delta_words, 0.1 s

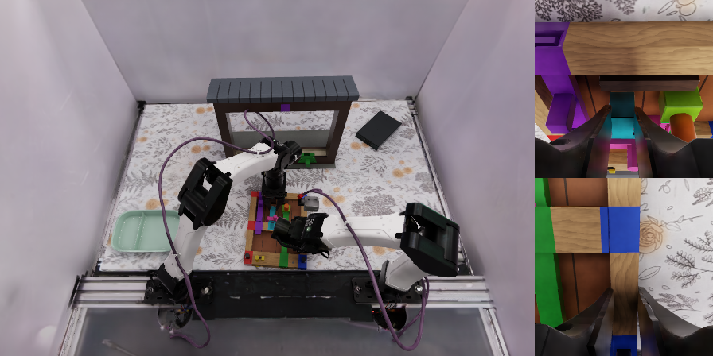R 92 920 318, 4 87 49, 100 0 -7, 20. L -2 915 443, -1 100 -5, 100 0 -9, 20. Camera 949, -2 86 51, 100 2 0

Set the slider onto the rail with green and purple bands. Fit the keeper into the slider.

R right 7 down 9 near 6 tipnear 2 tipright 1 close 20 L right 0 close 20
